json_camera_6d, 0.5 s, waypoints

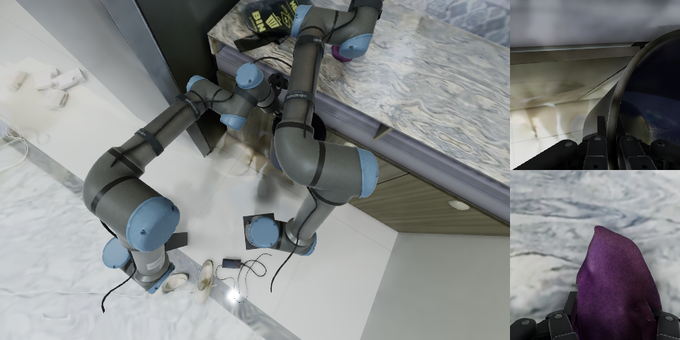R 374 -523 737, 26 -18 95, 84 52 -14, 56. L 110 -241 812, 43 11 90, 74 53 -42, 8. Camera 1426, 3 -30 -95
{"right": {"position": [0.374, -0.523, 0.737], "rotation": [0.468, -0.837, -0.284, 0.844, 0.518, -0.135], "gripper": 0.056}, "left": {"position": [0.110, -0.241, 0.812], "rotation": [0.520, -0.842, -0.142, 0.739, 0.527, -0.419], "gripper": 0.008}}

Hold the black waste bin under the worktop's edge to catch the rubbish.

{"right": {"position": [0.357, -0.498, 0.726], "rotation": [0.466, -0.842, -0.272, 0.849, 0.512, -0.133], "gripper": 0.019}, "left": {"position": [0.112, -0.241, 0.813], "rotation": [0.520, -0.842, -0.141, 0.740, 0.527, -0.418], "gripper": 0.000}}
